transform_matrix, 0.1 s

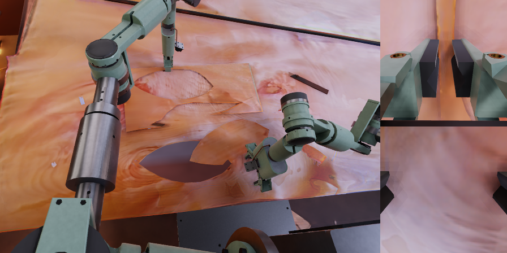R 233 13 -21, 7 0 -100, 99 13 7, 75. L 665 264 16, 0 2 -100, -100 2 0, 11. Camera 38 296 755, 43 -11 -89, -11 -99 6
right matrix: -0.132 0.989 0.069 0.233 0.991 0.132 -0.005 0.013 -0.014 0.068 -0.998 -0.021; gripper: 0.075
left matrix: -0.019 -1.000 0.001 0.665 -1.000 0.019 0.020 0.264 -0.020 -0.001 -1.000 0.016; gripper: 0.011

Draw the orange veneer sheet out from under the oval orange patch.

right matrix: -0.133 0.989 0.070 0.233 0.991 0.134 -0.006 0.013 -0.015 0.068 -0.998 -0.021
left matrix: -0.019 -1.000 0.001 0.666 -1.000 0.019 0.018 0.270 -0.018 -0.001 -1.000 0.016; gripper: 0.008
